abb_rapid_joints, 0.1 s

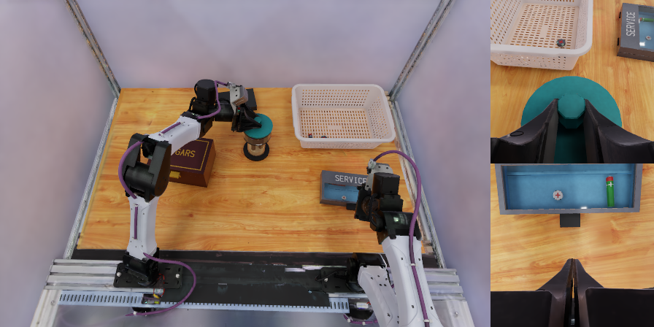R joints -2 37 34 -47 4 4, 187 -322 121, 63 -9 -77, -13 -99 0, 0. L joints -19 124 91 13 64 18, 462 -15 176, 8 -99 -15, -100 -9 1, 24. Camera -167 0 976, 50 3 -86, 2 -100 -2
T_ROB_R: MoveAbsJ [-1.9,37.4,34.1,-47.1,3.7,4.0], vmax, fine, tool0;
T_ROB_R: g_MoveTo 0.0;
T_ROB_L: MoveAbsJ [-19.4,123.8,90.8,12.8,64.3,18.1], vmax, fine, tool0;
T_ROB_L: g_MoveTo 23.9;

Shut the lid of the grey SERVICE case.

T_ROB_L: MoveAbsJ [-19.4,123.8,90.8,12.7,64.2,18.1], vmax, fine, tool0;
T_ROB_L: g_MoveTo 48.3;
